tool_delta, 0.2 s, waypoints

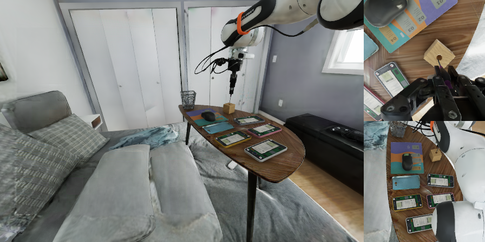R 277 200 797, -7 100 -5, 32 7 95, 18. Camera 327, -2 42 91, 100 5 0

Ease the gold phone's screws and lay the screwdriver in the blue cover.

R499500499499500500482
